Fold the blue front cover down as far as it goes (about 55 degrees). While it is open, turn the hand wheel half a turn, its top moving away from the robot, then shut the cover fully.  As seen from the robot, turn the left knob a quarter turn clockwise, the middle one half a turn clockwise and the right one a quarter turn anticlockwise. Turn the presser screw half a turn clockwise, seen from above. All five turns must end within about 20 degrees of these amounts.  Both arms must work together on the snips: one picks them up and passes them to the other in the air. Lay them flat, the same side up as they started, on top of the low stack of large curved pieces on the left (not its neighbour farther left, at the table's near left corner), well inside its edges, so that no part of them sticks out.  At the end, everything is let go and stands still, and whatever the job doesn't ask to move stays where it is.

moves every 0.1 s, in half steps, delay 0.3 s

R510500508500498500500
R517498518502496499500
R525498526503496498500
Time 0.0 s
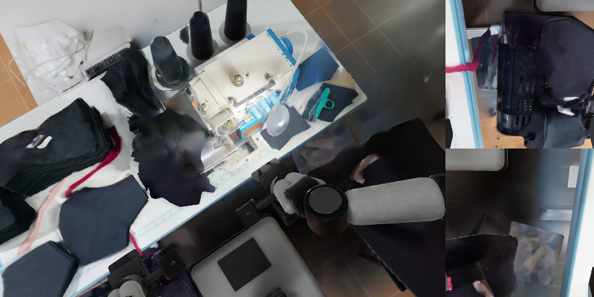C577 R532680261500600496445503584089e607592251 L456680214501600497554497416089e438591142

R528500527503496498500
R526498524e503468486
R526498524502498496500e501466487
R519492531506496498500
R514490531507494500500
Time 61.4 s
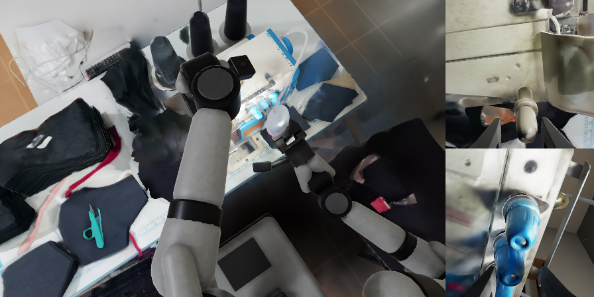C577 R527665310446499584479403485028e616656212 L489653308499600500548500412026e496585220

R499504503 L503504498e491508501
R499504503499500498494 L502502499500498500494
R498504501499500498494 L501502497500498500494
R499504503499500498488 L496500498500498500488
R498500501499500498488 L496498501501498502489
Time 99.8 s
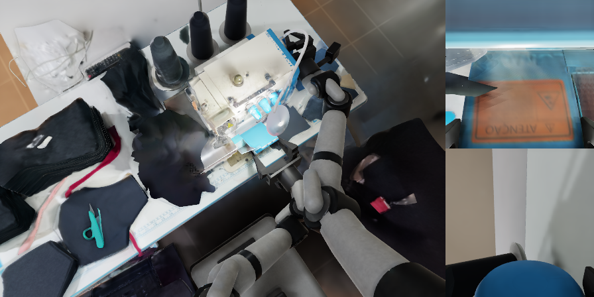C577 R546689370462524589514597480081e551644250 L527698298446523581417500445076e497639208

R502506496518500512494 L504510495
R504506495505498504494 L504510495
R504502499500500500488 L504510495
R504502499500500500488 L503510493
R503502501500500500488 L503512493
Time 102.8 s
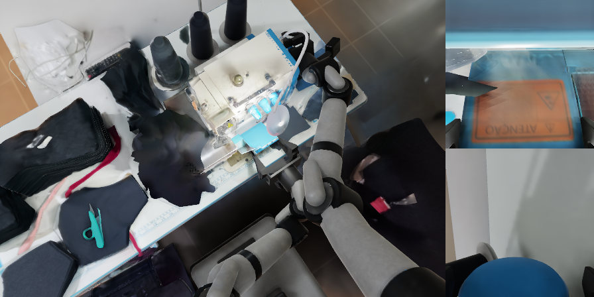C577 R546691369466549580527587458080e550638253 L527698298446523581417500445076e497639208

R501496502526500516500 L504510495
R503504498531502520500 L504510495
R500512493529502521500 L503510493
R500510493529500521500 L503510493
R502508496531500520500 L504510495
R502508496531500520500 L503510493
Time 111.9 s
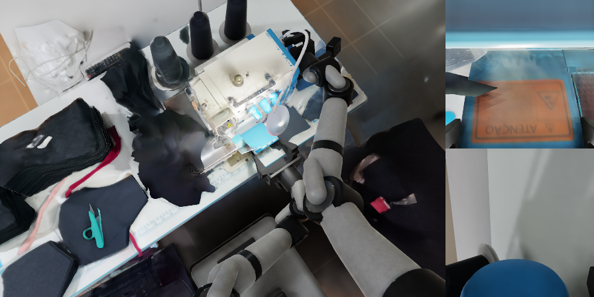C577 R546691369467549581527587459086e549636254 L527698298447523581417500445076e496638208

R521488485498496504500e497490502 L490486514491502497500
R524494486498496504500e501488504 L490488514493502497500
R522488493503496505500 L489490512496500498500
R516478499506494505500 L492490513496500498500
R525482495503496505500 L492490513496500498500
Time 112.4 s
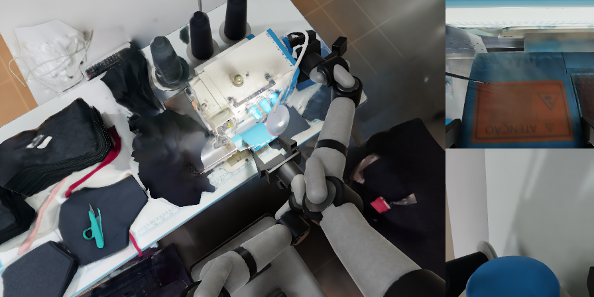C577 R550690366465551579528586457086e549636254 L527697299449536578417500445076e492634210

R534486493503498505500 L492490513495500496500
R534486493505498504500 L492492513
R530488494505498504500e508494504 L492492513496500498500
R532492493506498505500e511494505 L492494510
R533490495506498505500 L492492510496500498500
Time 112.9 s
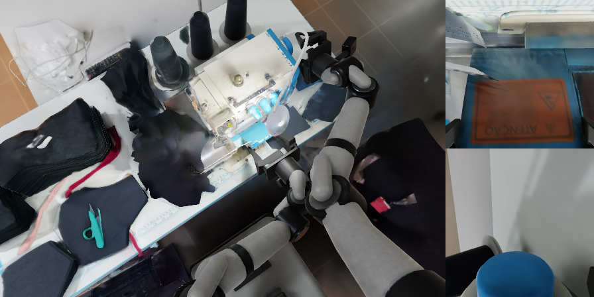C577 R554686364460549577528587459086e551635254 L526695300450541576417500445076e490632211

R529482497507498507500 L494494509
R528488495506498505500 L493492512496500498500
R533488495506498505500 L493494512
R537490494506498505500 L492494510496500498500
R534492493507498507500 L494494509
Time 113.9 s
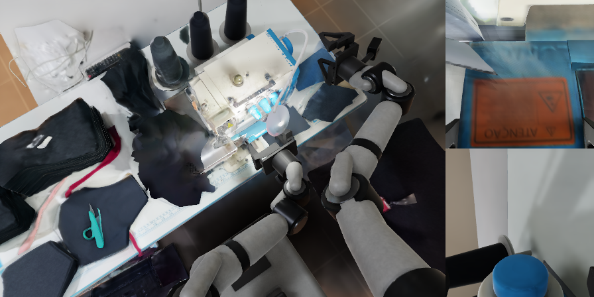C577 R568682361452540578523591467086e559636255 L524694303452548573417500445076e488629212

R528496491505498507500 L492494510
R515498494 L489494515492500496500
R506500498 L484494523487500492500
L486494522491502494500
L489496515496502498500
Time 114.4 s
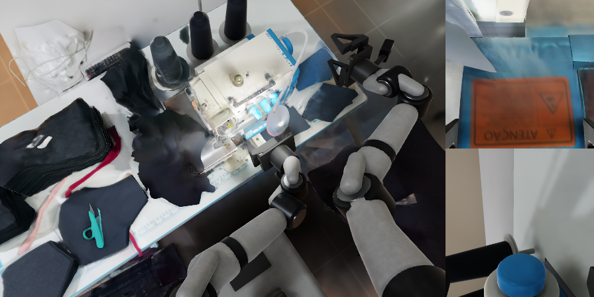C577 R574680359449536578521593470086e564637255 L523694305453552571417500445076e487628213

L490496514
L490496514497500499500
L487498513496498498500
L487498513
L489498515497500499500
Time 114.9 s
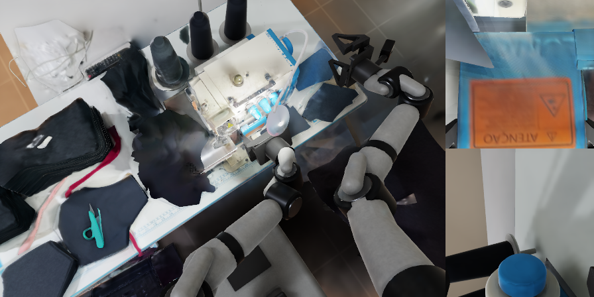C577 R574680359449535578520594471086e564637255 L521694308456559568416500445076e486626214

L487498513
L493496507
L495496503
L495496503500498500514
L495496503500500500508
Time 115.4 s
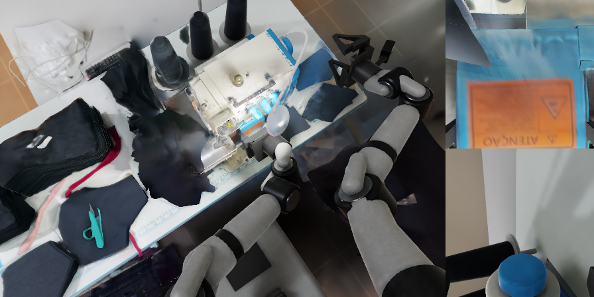C577 R575680359449535579520594471086e565637255 L520694310456561566416499445076e487625214

L495496503
L497498502
hold
hold
L502494496
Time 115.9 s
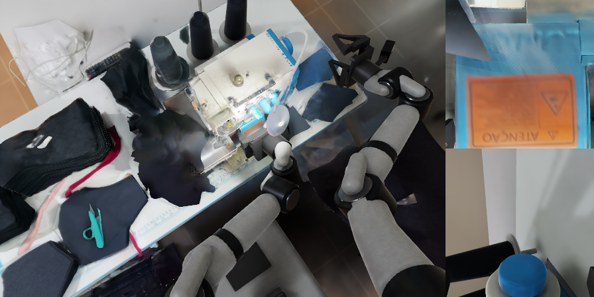C577 R575680359449535579520594471086e565637255 L519693311456561566416500445084e487625214

L507488488
L510484483500498500504
L508486483
L505488482
L503488483
L504488485
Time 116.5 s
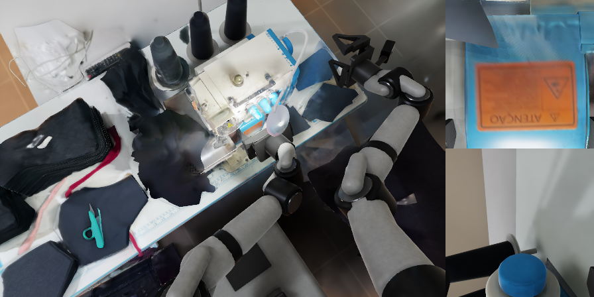C577 R575680359449535579519594471086e565637255 L521691309457561567416500446086e485624214

L503490486
L501492487
L500492490
L499496491
L502496492
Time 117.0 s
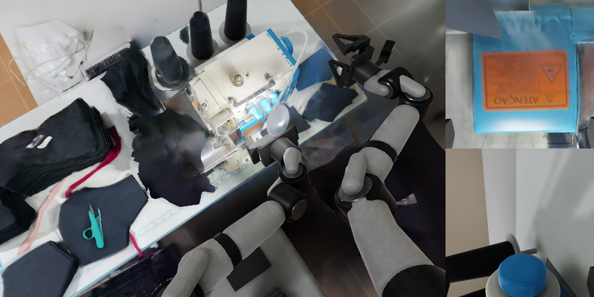C577 R575680359449535579519594471086e565637255 L523688306457561567416500446087e483623214

L500496490
L500494490
L500494490
L499496491
L502496492
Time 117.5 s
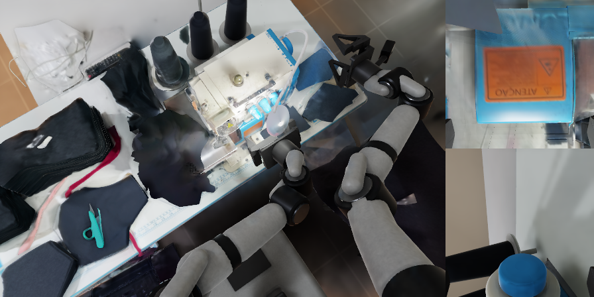C577 R575680359449535579519594471086e565637255 L524686304457561567416500446087e482622214

L500496490
L500496490
L500494490
L499496491
Re504510495 L502494492
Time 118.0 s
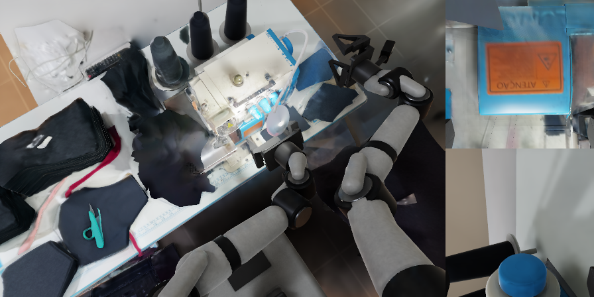C577 R575680359449535579519594471086e565638255 L525685302457561567416500446087e482621214

Re504510495 L500496493e501484504
R505508497 L498498494e502486503
R504500499
R501496502
R498498501
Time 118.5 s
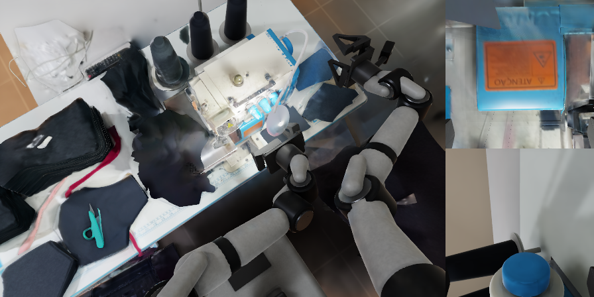C577 R574680359448533579518594472086e565639255 L525684301456561566416499445087e481620214

hold
hold
hold
hold
hold
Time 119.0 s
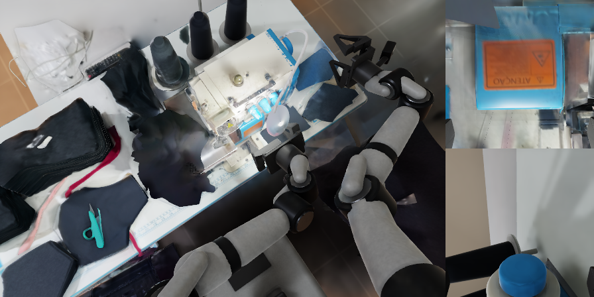C577 R575680359449534579519594471086e565639255 L526684301456561566416500445087e481619214

hold
hold
hold
hold
hold
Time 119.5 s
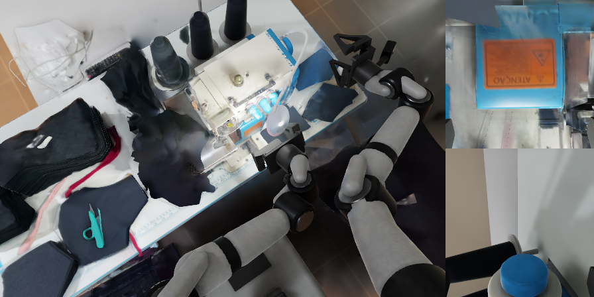C577 R575680359449534579519594471086e565639255 L526684301456561566417500445087e481619214

hold
hold
hold
hold
hold
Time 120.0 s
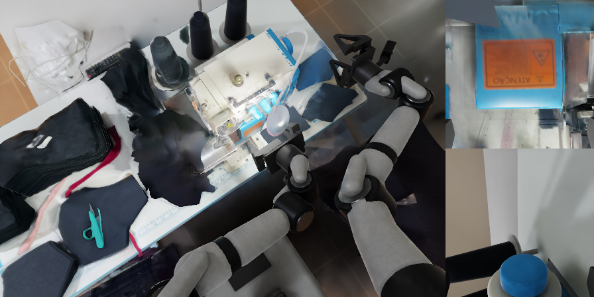C577 R575680359449534579519594471086e565639255 L526684301456561566417500445087e481619214

hold
hold
hold
hold
hold
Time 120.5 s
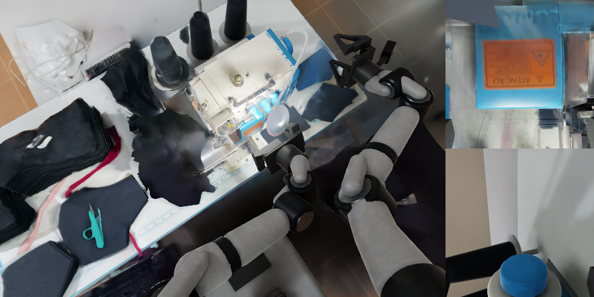C577 R575680359449534579519594471086e565639255 L526684301456561566417500445087e481619214

done
